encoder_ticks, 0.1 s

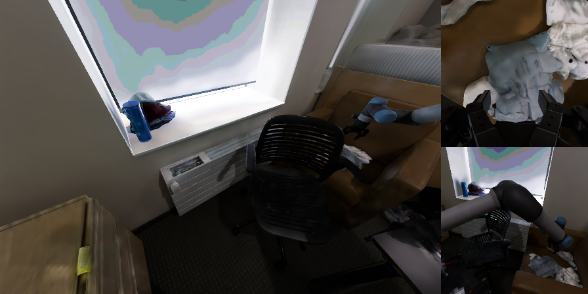R joints -209 -19 60 -130 -90 4, 767 -267 -133, 1 0 -100, -54 -84 0, 65. Camera 123 873 487, 74 -15 -66, -19 -98 2
-327,1826,2727,565,1026,2097,65

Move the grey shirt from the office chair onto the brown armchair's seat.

-330,1700,2822,598,1026,2094,65
